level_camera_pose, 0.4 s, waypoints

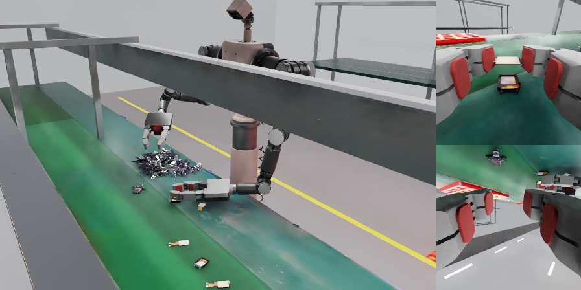R -337 685 1858, -5 36 -93, 100 -2 -6, 56. L -206 803 1576, -99 8 8, 8 3 100, 39. Base. Camera 855, 0 34 94, 100 0 0
R416671715495536407600498494056 L449701644401508508508503600039 B500500500

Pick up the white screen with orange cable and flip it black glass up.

R415670715495536407600498494055 L445696647401508507505471596038 B500500499
